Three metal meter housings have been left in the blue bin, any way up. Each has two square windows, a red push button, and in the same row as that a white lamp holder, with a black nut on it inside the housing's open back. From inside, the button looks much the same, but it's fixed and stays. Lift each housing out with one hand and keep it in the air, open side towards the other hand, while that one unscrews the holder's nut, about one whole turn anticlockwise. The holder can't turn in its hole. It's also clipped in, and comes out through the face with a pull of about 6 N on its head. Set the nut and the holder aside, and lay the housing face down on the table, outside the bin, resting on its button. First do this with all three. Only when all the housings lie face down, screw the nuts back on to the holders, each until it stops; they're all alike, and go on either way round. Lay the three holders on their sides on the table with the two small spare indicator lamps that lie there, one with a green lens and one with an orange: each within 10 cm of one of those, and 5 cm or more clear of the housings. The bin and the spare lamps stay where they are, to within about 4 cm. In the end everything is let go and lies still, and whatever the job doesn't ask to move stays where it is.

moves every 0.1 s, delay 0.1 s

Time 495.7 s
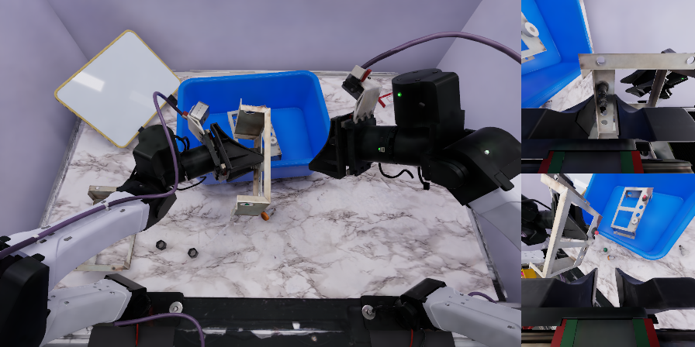C562 R528616321426553542565540564038 L501626328588510547519403485036

R481500505542455524500
R472502504546457523500
R466505504548459522500
R465509501543463519500
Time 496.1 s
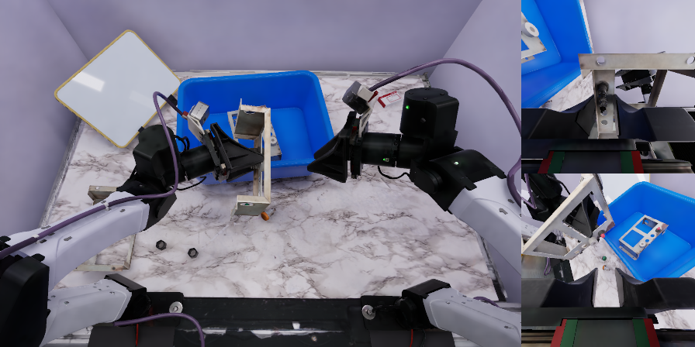C562 R524621325408527527534522591038 L501626328588510547519403485036

R468510497538467516500
R473504493531472513500
R477501488526476511500
R484499486518482508500
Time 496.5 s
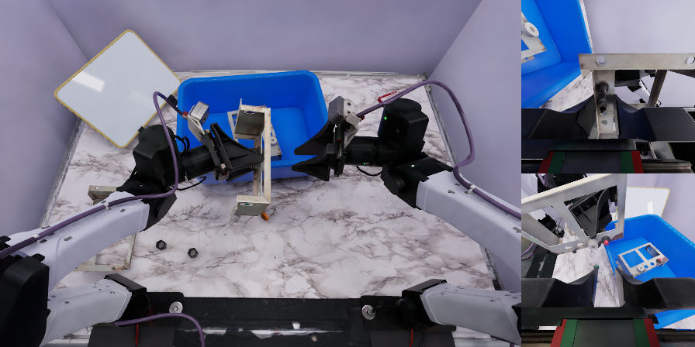C562 R517626328401512512512498599038 L501626328588510547519403485036

R490500485512487505500
R494501485507490503500
R496504485503491502500
R496506485501491501500
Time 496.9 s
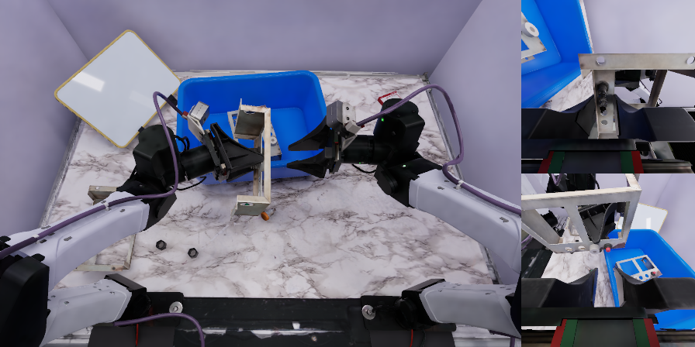C562 R516624328401508508507488599038 L501626328588510547519403485036

R496507485500492501500
R497507487500493501500
R498506491499495500500
R499503496
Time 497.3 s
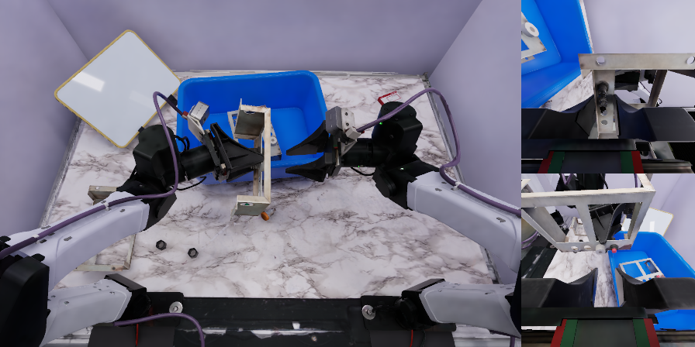C562 R515626324400507502501488599038 L501626328588510547519403485036

hold
hold
hold
hold
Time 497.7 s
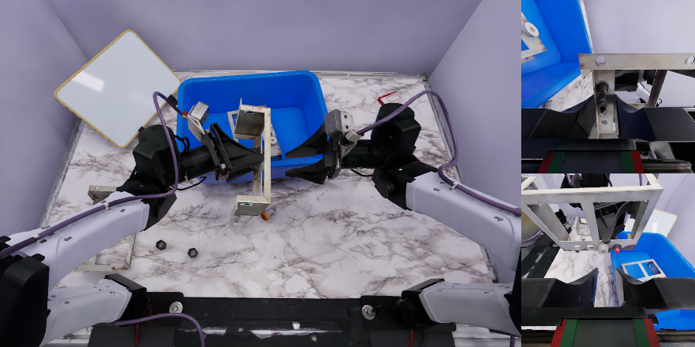C562 R515626324400507500500487599038 L501626328588510547519403485036

R490499498500501500500
R482499495501501500500
R477499494502502500500
R482498499503504500500
R488497505502506500500
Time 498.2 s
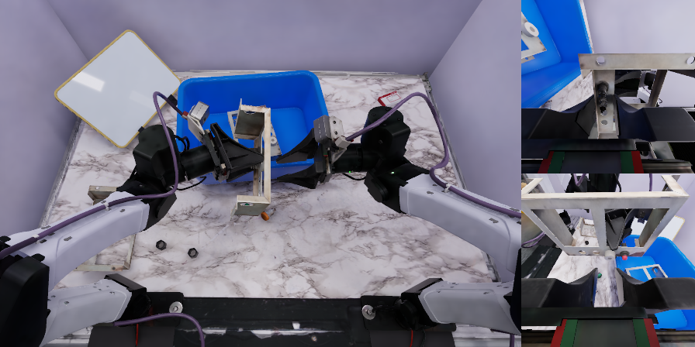C562 R508626320400507496495486599038 L501626328588510547519403485036

R492497508501506500500
R495497509501505500500
R497496508500504500500
R499494508501504501500
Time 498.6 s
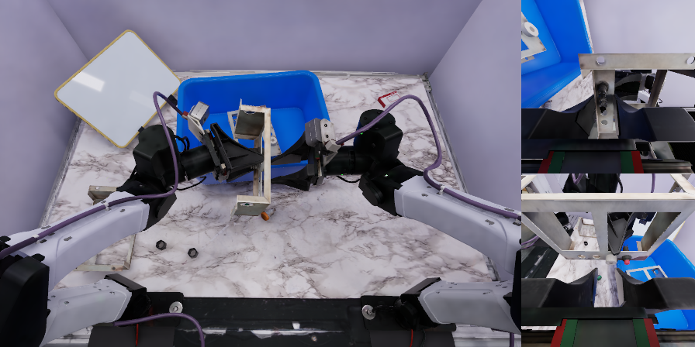C562 R507627320400508498497486599038 L501626328588510547519403485036

R499493507501504501500
R495492507501503501500
R493492507501503501500
R491491506501502501500
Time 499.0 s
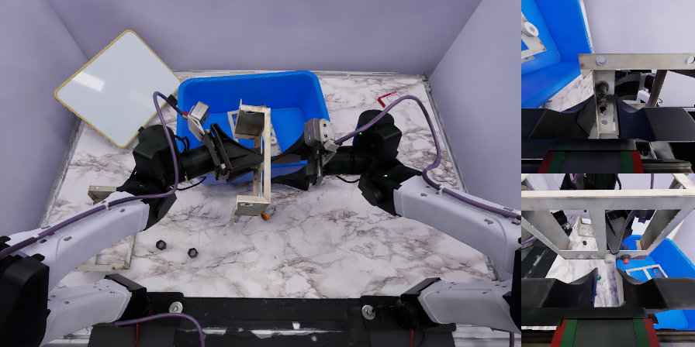C562 R506627320400509499498486599038 L501626328588510547519403485036

R490490506501503502500
R489488506501503502500
R489488506501503502500
R492488507501502502500
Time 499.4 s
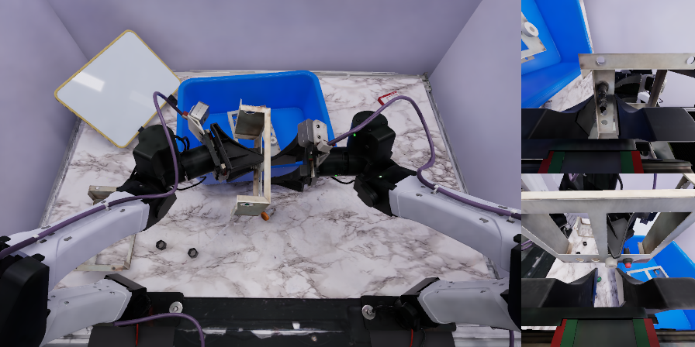C562 R503628320400509500498486599038 L501626328588510546519403485036

R495488508502502502500
R497488507502502502500
R497489507502502502500
R498489507502502502500
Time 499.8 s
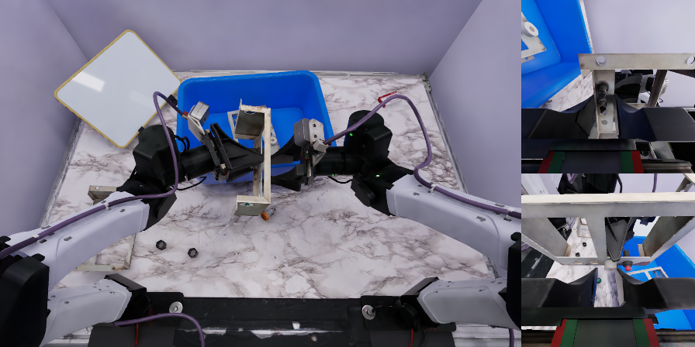C562 R503627320400509500498486599038 L501626328588510546519403485036

R498489506502502502500
R498490505
R499493503
R499496502
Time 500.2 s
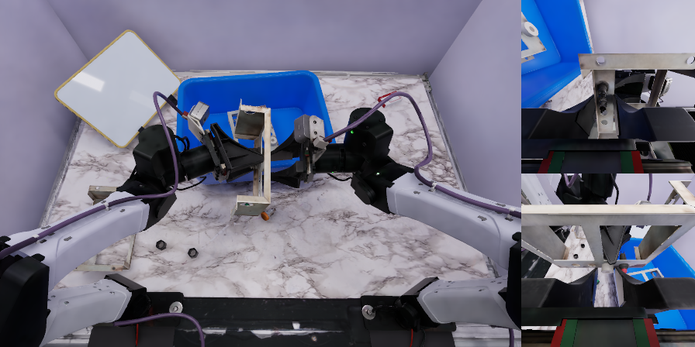C562 R502625322400508501500485599038 L501626328588510546519403485036

R500498501
R500498501
R500498501
R500498501
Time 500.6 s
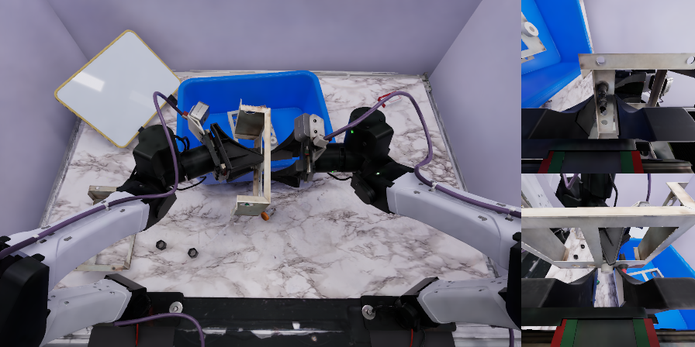C562 R502625322400508501500485599038 L501626328588510547519403485036

R500498501
R500498501
R500498501
R500498501
hold
R500499501500500500462
R500499500500500500462
R500500499500500500476
R500500500500500500479
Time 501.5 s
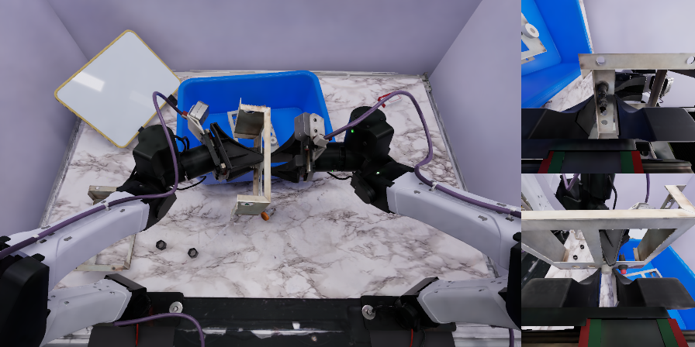C562 R502625322400508501500485599022 L501626328588510547519403485036

R500501500500500500479
R500501500500500500479
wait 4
R503502500499501500490
R506504500499503499490
R508506500498504499490
R511509500497505499490
R513510500499504498490
R516512500501502497490
R517514499495507497490
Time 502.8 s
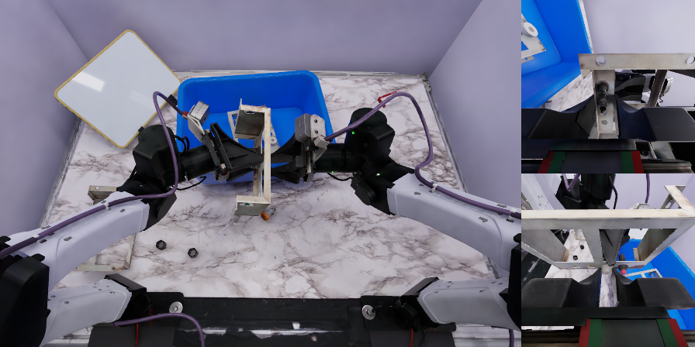C562 R502625321400507502501485599022 L501626327588510546519403485036

R519516499489512498490
R521518500492509497490
R521520503496506496490 L498501503
R522522506492509495490 L496501506499497501490
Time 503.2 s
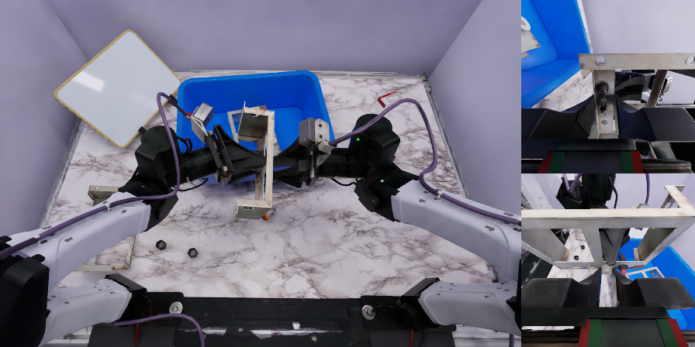C562 R503624320400506504503485599022 L502626326589510544518403484036

R524524506487514496490 L495501506499497501490
R527525506489513495490 L495501506499497501490
R529526508491512495490 L494500508500496500490
R524523508493508495490 L495499508501496500490
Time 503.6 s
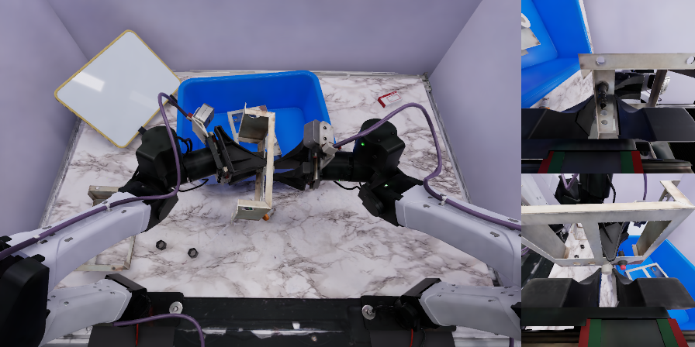C562 R507626320401507510509488599022 L501626326589511545519403486036

R519522503494505495490 L499498503
R517520498494502496490 L501498501
R519520497494502496490
R517519496495501496490
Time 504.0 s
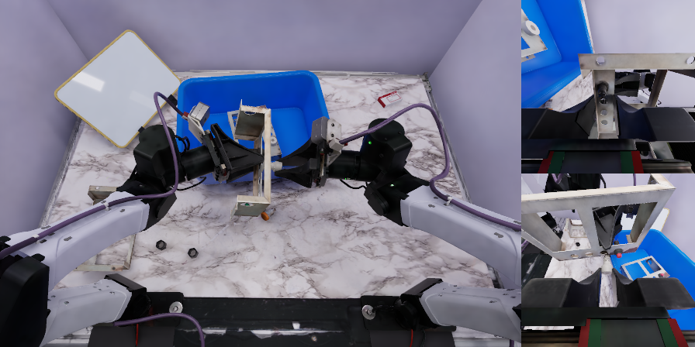C562 R511627323401508515514490598022 L501626327588511546520403486036

R513517492495500497490
R509515490496499497490
R508515490496498497490
R508514491496498497490
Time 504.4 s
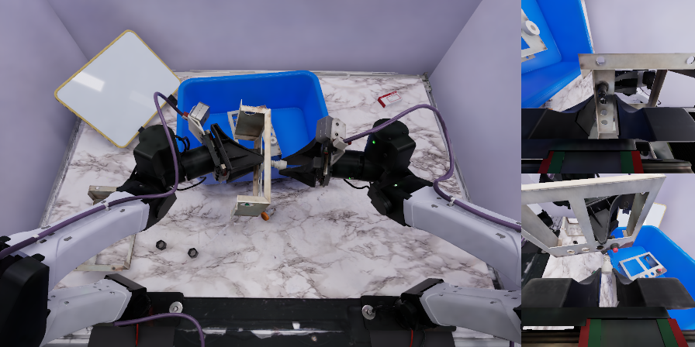C562 R512628324402509516515490598022 L501626327588511546520403486036

R508515491496498497490
R506513491496498498490
R504509493497498499490
R501504496
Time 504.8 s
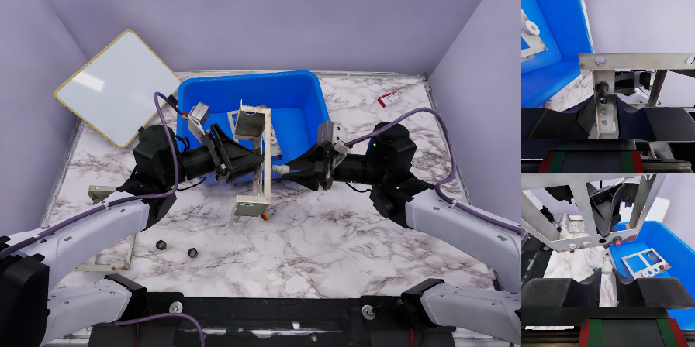C562 R514632322402511515514493599022 L501626327588511546520403486036

hold
hold
hold
hold
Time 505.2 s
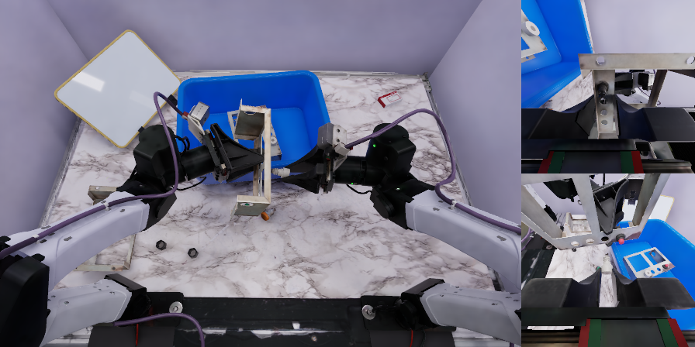C562 R514632321402511514513493599022 L501626328588511547520403486036

hold
R510495508498504498490
R521491515496506496490
R530485523496509495490
R532476528498509495490
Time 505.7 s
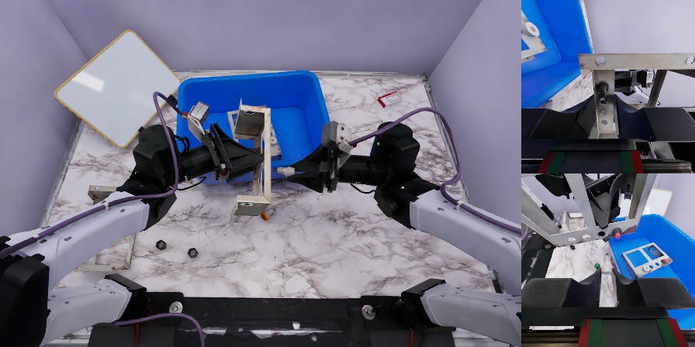C562 R520632324403515519519497598022 L501626328588511547520403486036

R530472528499508496490
R519480518499504497490
R521488517499504497490
R523493520499505497490
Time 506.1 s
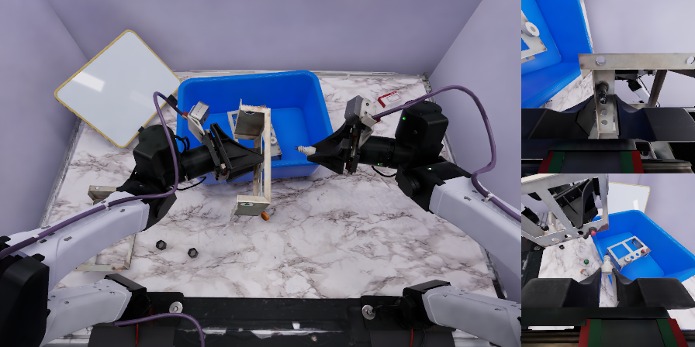C562 R529627332406518528528497596022 L501626328588511547520403486036

R530492527500507497490
R522491524501506497490
R521499523499505497490
R522507523497505497490
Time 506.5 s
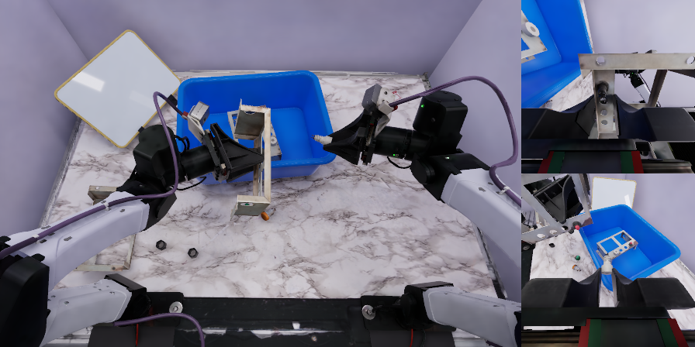C562 R537625338409521536536495593022 L501626328588511547520403486036

R529511529497506497490
R534512533497508496490
R533511531498507496490
R531509530498507497490
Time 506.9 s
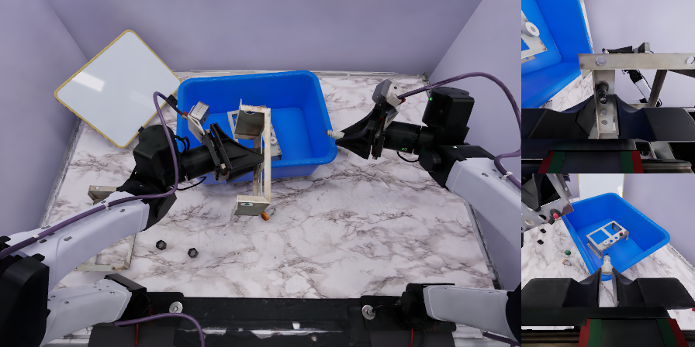C562 R548631346414526543544498590022 L501626328588511547520403486036

R531512530498507497490
R531514531498507497490
R530516531498507497490
R529520530498506497490
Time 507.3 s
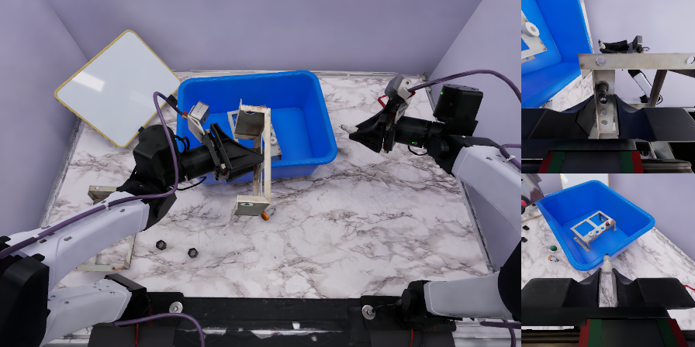C562 R558636354418530549552500586022 L501626328588511547520403486036

R528523529498506497490
R528526529498506497490
R527528529499507497490
R527528530501507496490
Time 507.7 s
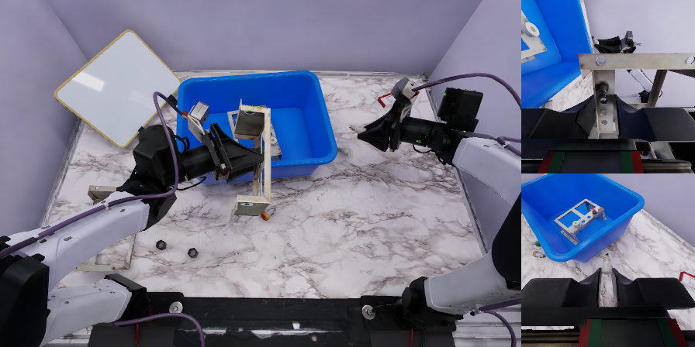C562 R566646360422534552557505582022 L501626328588511547520403486037

R526528532503507496490
R526529532503506496490
R524528532504506496490
R522524529504505496490
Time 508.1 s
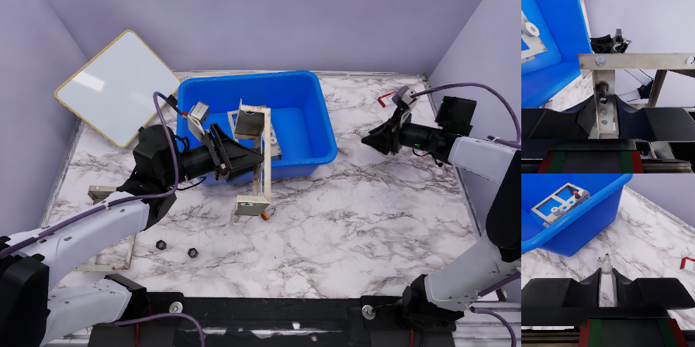C562 R573658365426537556562507578022 L501626328588511547520403486037

R516520524504504497490
R512516521505502497490
R508513518505502497490
R506509516505501497490
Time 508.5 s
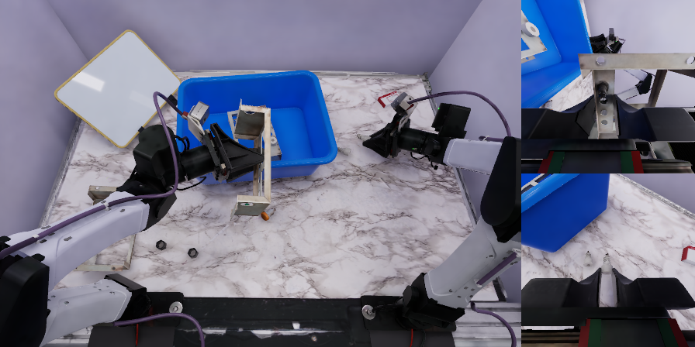C562 R577666367428538558564507576022 L501626328588511547520403485037

R505508514504501498490
R504508511503501498490
R504510510
R504511509
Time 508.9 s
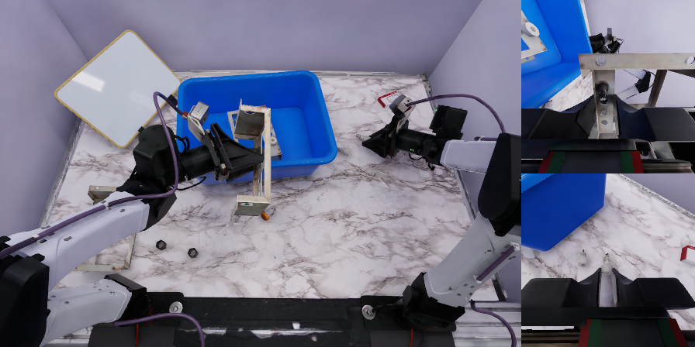C562 R577668369428537559565504576022 L501626328588511547520403485037

R503509508
R503510507
R503511506
R503510506
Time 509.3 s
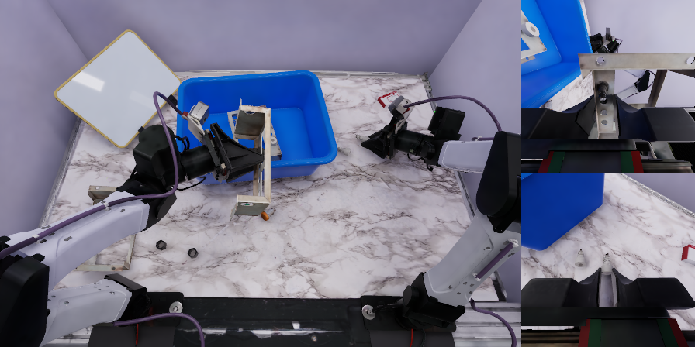C562 R577669370428537559565504576022 L501626328588511547520403485037

R502509505
R502507504
R502506504
R502506503
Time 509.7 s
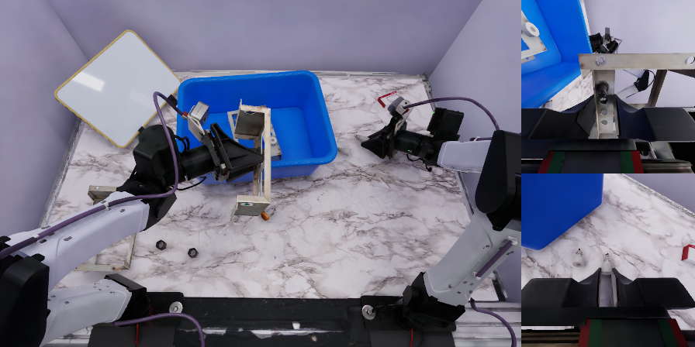C562 R578670370428537559565503576022 L501626328588511547520403485037

R502506503
R502506503
R501504502
R501501502
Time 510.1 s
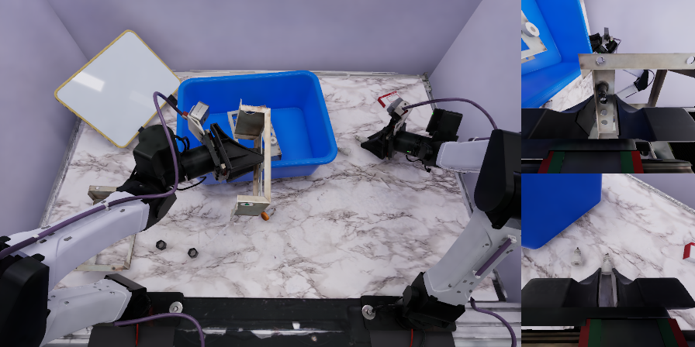C562 R578672370429538559565504576022 L501626328588511547520403485037

R501498503
R500498502
R500498502
R500498502
R500498502
R500498502
R500498502
R500498502
R500498501
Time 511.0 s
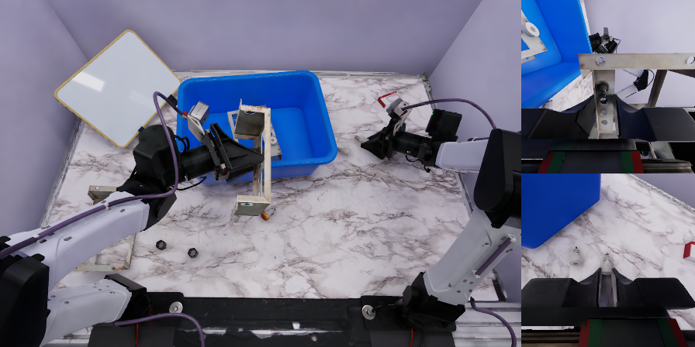C562 R578672371429538560565503576022 L501626328588511547520403485037

hold
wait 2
R500500500500500500519 L505509496490498508490
R500500500500500500519 L510518491480495515490
R500500500500500500518 L517521484472492524490
